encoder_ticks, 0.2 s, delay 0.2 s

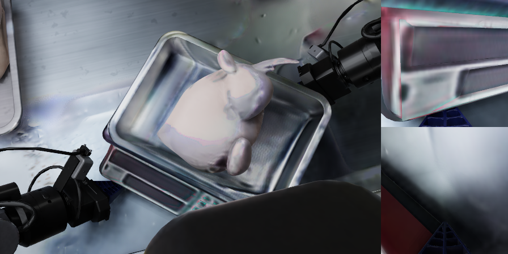R joints -38 -55 22 -57 -110 90 -74, 363 -251 23, -1 75 -66, -45 -60 -66, 0. L joints 7 39 -1 -120 80 69 124, 277 128 15, 25 -76 -60, -76 -54 36, 0. Camera 140 15 767, 29 -7 -95, -23 -97 0
1617,1424,2294,1405,797,3076,1204,0,2122,2493,2036,680,2963,2828,3454,0

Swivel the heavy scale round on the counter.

1709,1396,2276,1277,764,3048,1224,0,2052,2498,2035,732,2980,2840,3469,0
